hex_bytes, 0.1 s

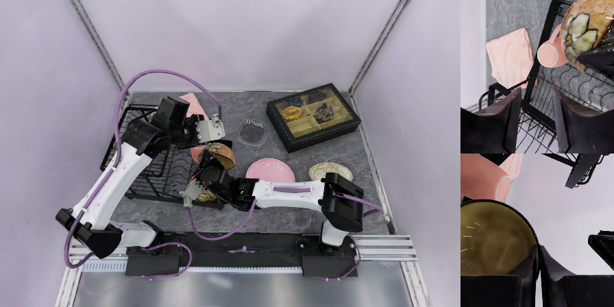R -100 736 418, -55 34 76, -40 -91 11, 4. L -135 663 451, 40 74 54, 17 52 -84, 35. Camera 969, -2 87 50, 100 2 0

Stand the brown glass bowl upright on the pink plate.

7757C07C789985989CFFF800800800800800800951
